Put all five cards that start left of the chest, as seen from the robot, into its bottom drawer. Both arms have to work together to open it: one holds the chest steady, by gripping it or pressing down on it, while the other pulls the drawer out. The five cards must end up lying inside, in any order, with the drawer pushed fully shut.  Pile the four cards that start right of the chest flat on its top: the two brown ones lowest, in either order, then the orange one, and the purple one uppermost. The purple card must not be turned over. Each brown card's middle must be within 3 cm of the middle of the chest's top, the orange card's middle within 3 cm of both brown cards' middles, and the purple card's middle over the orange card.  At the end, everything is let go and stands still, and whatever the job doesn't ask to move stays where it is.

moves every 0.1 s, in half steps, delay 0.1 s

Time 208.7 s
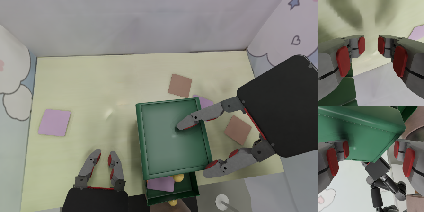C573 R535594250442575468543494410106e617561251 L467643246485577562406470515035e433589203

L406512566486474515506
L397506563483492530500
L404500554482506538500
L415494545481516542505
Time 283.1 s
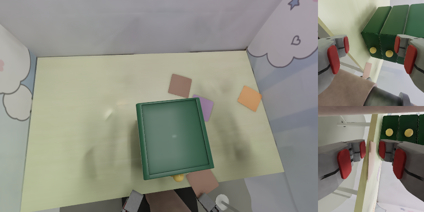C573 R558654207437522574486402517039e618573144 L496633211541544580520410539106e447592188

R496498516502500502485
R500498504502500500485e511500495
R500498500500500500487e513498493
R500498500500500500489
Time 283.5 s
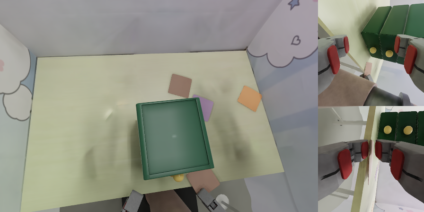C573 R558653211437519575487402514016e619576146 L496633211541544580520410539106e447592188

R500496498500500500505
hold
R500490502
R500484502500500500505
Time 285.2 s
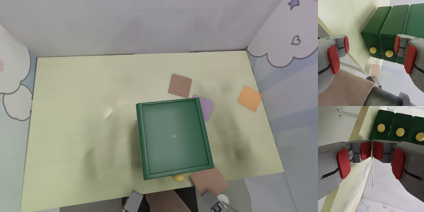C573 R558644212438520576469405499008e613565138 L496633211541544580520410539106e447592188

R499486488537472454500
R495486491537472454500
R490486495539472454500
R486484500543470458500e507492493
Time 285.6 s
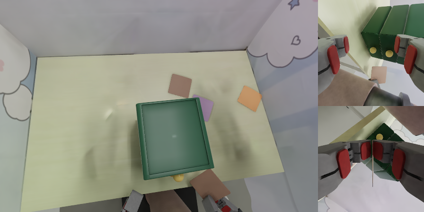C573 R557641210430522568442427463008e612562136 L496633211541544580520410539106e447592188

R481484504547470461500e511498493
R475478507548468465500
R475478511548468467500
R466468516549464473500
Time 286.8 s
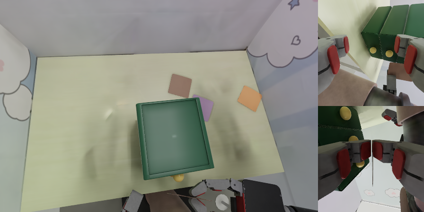C573 R537619216402509515483473405008e626581149 L496633211541544580520410539106e447592188

R475454505462478514500
R476456501460478512500
R478458502459480510500
R482458500457482505500
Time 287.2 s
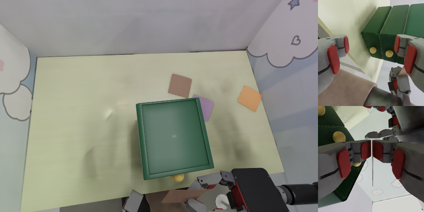C573 R531611216400501497501444417008e630590163 L496633211541544580520410539106e447592188

R482460496458484501500
R484462496462484498500
R487464495462484496500
R489466495463484492500
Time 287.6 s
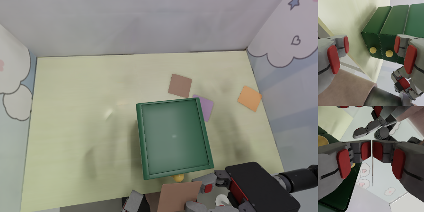C573 R528602216401498485511420441008e631593173 L496633211541544580520410539106e447592188

R491468493465484490500
R493468493467486488500
R492468495467486488500
R492468495469484487500
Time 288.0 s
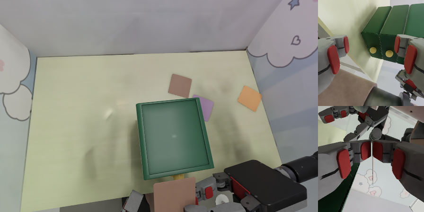C573 R526595214403500474509406468008e631596182 L496633211541544580520410539106e447592188

R492470495470484483500
R494470497470484481500
R496470498472484481500
R496470502474484477500
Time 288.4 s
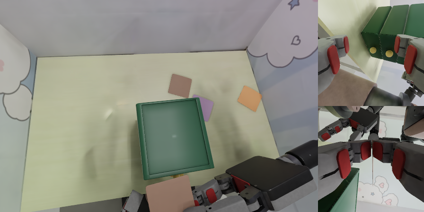C573 R525590214408506462497400493008e630596197 L496633211541544580520410539106e447592188

R495468508475484473500
R499470524485484470500
R502472538496484465500
R505482565518488466500
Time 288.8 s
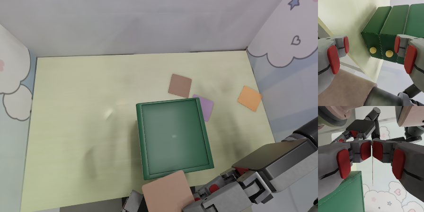C573 R524584218415518450474404508008e628590219 L496633211541544580520410539106e447592188

R509490583540492468500
R515500600551494471500
R522510613557496472500
R522510593541498474500
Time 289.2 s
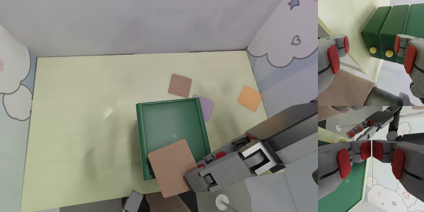C573 R527583236427552456452415479008e625572245 L496633211541544580520410539106e447592188

R517510568526498481500
R515510550506504479500
R514510540491510473500
R506506517488510481500
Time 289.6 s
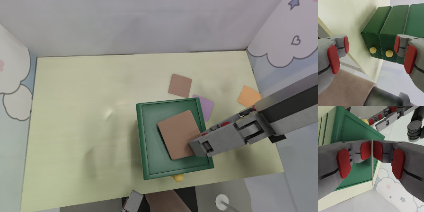C573 R531586251437570465437428470008e624557254 L496633211541544580520410539106e447592188

R498502498489508491500
R497502494494504495500
hold
hold
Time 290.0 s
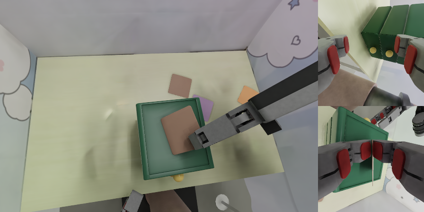C573 R532587253441572465430432478008e621552256 L496633211541544580520410539106e447592188

hold
hold
R500502498500498500524
R500502500500498500524
R500502500500500500506
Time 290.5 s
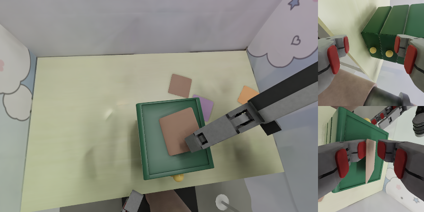C573 R532587253441573464430432477027e621552256 L496633211541544580520410539106e447592188

R500500500500500500506
R510490503
R519478506
R531464511
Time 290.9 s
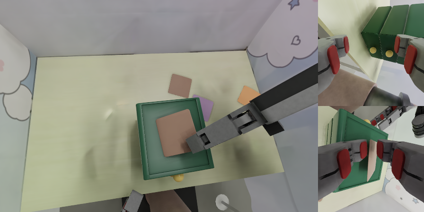C573 R533586253442573464430432476025e622551257 L496633211541544580520410539106e447592188

R538456516500500500505
R523474509503488508515
R506494499506474517511
R500500502510472519500
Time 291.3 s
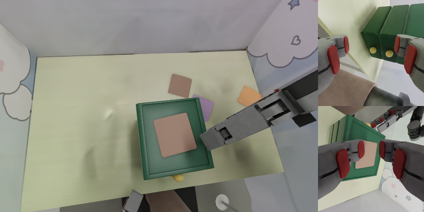C573 R538579255441571461435430470036e624546258 L496633211541544580520410539106e447592188

R495500508512470521506
R490500515516472524506
R488500519519474526500
R485504527523476529500
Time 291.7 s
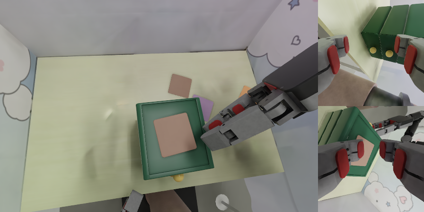C573 R538580256439565455457425450041e624544259 L496633211541544580520410539106e447592188

R480504532525478529500
R476506536527482529500
R471506541529484531508
R467508549533486532506
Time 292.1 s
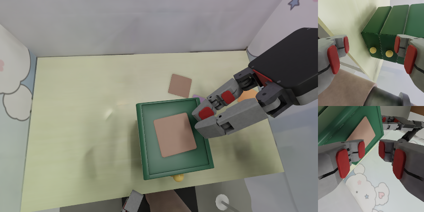C573 R533580264432559457485431429040e624545258 L496633211541544580520410539106e447592188

R464512552535488530500
R461518562537492530500
R456522570539496532500
R455532584541506533500
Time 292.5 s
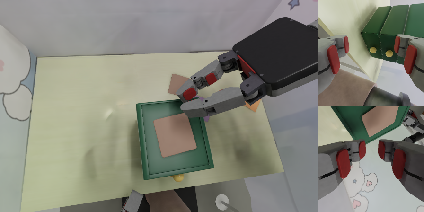C573 R524583277421552468506454411034e624549257 L496633211541544580520410539106e447592188

R455542596541514531508
R475558598530524523505
R491568600518534518500
R516578592505542511500
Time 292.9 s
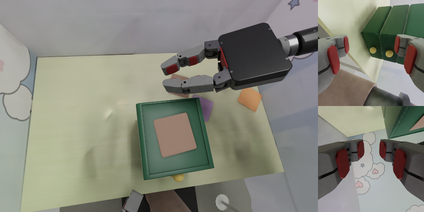C573 R516593299409540493499480402038e625564249 L496633211541544580520410539106e447592188

R535586584491548505500
R551592570482546498507
R560602555475544491505
R564598543467540488500
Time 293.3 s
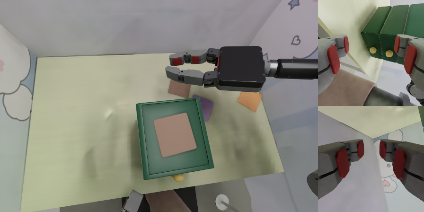C573 R525611317411540522466474410041e625580236 L496633211541544580520410539106e447592188

R567600529459536489500
R554584518450536495500
R537568510446536500507
R523554507447538504507
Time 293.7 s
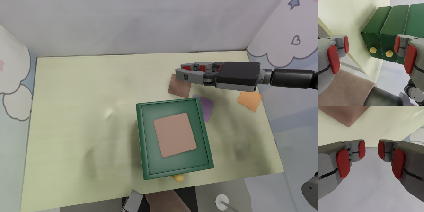C573 R538631323422554531441449438038e622583232 L496633211541544580520410539106e447592188

R516542502447538506500
R508534499449538511500
R504530498450540513500
R500526498452538513500
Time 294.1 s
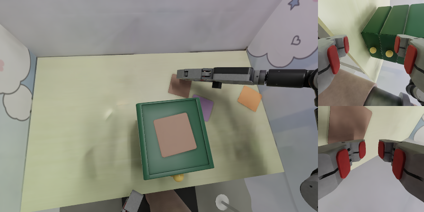C573 R541640324427562530432428484033e616581232 L496633211541544580520410539106e447592188

R496520498456536513508
R496512498469528509505
R496508498479520506500
R496504500489510505500e510504501
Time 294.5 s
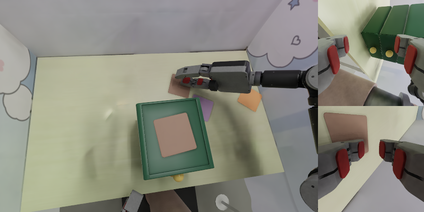C573 R541644323430564530439424522037e612579232 L496633211541544580520410539106e447592188

Re518506502
R504504498500498498507
R502502498500498498506
hold
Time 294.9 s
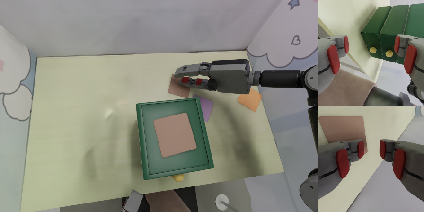C573 R540643323429564530441423525041e612579232 L496633211541544580520410539106e447592188

hold
hold
R500500500500500500506
R500500500500500500507
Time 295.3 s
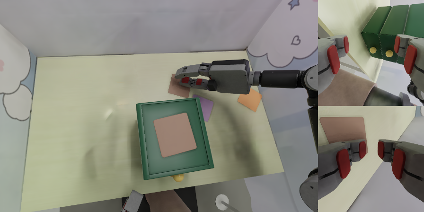C573 R540643323429564530441423525037e613579232 L496633211541544580520410539106e447592188

hold
hold
hold
hold
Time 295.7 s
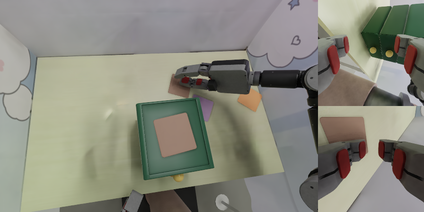C573 R540643323429564530441423525033e613579232 L496633211541544580520410539106e447592188

R500500500500500500508
R500500500500500500506
hold
hold
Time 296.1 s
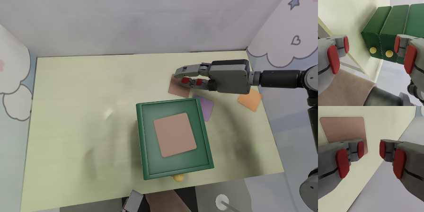C573 R540643323429564530441423525041e613579232 L496633211541544580520410539106e447592188

hold
hold
R500500500500500500506
R500500500500500500506
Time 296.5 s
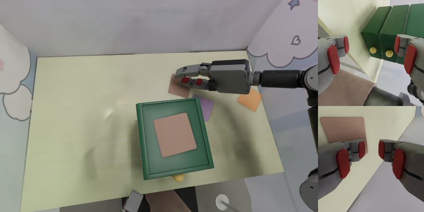C573 R540643323429564530441423525039e613579232 L496633211541544580520410539106e447592188

hold
hold
hold
hold
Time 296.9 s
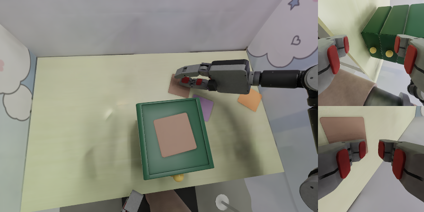C573 R540643323429564530441423525034e613579232 L496633211541544580520410539106e447592188

R500500500500500500508
R500500500500500500505
hold
hold
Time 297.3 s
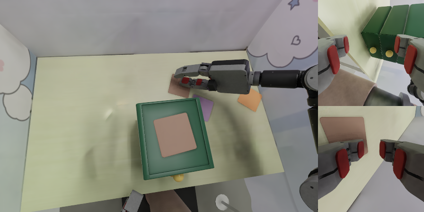C573 R540643323429564530441423525040e613579232 L496633211541544580520410539106e447592188

hold
R500500500500500500506
R500500500500500500506
hold
